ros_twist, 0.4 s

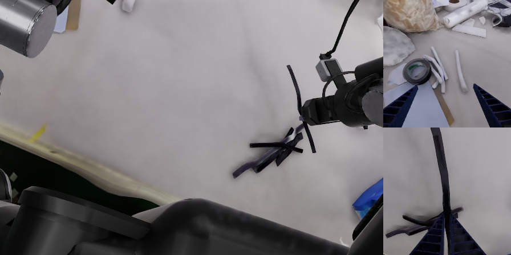R 368 -226 66, 5 4 -100, 47 -88 -1, 11. L 443 320 215, 80 -21 -56, -25 -97 -1, 103. Camera 78 246 848, 21 -26 -94, 29 -90 32

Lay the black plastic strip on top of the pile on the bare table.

right_twist: {linear: {x: 0.159, y: 0.021, z: -0.036}, angular: {x: -0.01, y: 0.01, z: -1.23}}
right_gripper: {position: 0.000}
left_twist: {linear: {x: 0.000, y: 0.000, z: 0.000}, angular: {x: 0.00, y: 0.00, z: 0.00}}
left_gripper: {position: 0.103}
